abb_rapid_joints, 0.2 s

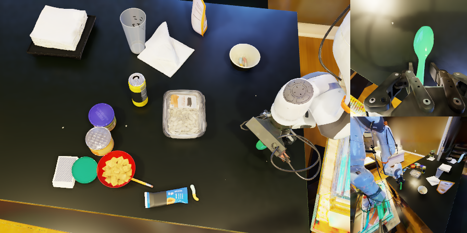R joints 26 22 -14 -162 -25 178 158, 296 66 15, -7 -12 -99, 87 -50 0, 38. Camera 463 601 1011, 16 -43 -89, -93 -36 1
MoveAbsJ [25.6,22.0,-13.6,-162.3,-24.9,178.1,158.2], vmax, fine, tool0;
g_MoveTo 38.4;

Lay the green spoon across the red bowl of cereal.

MoveAbsJ [25.4,22.0,-13.5,-162.4,-24.9,178.1,158.1], vmax, fine, tool0;
